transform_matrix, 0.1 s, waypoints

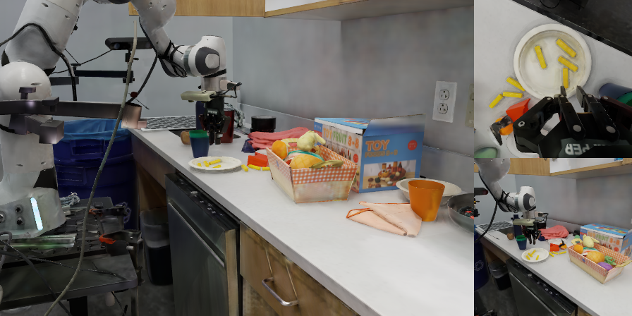R 561 288 84, 0 -2 -100, -43 90 -2, 25. Camera 90 -1118 372, 36 91 -23, 93 -37 0
matrix: -0.901 -0.434 0.002 0.561 -0.434 0.901 -0.017 0.288 0.005 -0.016 -1.000 0.084; gripper: 0.025

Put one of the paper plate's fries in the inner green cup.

matrix: -0.886 -0.463 -0.005 0.560 -0.463 0.886 -0.002 0.285 0.005 0.001 -1.000 0.074
